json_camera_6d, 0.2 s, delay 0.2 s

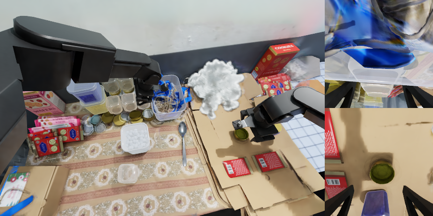R 341 88 571, -1 51 86, -18 -85 50, 79. L -108 -50 656, -42 48 77, 19 88 -45, 73. Base. Camera 629, 0 -50 -86
{"right": {"position": [0.341, 0.088, 0.571], "rotation": [-0.983, 0.153, -0.097, -0.181, -0.846, 0.502], "gripper": 0.079}, "left": {"position": [-0.108, -0.050, 0.656], "rotation": [0.886, 0.046, 0.461, 0.186, 0.875, -0.447], "gripper": 0.073}, "base": [0.000, 0.000, 0.000]}

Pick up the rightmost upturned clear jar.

{"right": {"position": [0.341, 0.089, 0.572], "rotation": [-0.983, 0.154, -0.097, -0.181, -0.846, 0.502], "gripper": 0.080}, "left": {"position": [-0.111, -0.043, 0.662], "rotation": [0.881, 0.061, 0.469, 0.178, 0.876, -0.449], "gripper": 0.066}, "base": [0.000, 0.000, 0.000]}
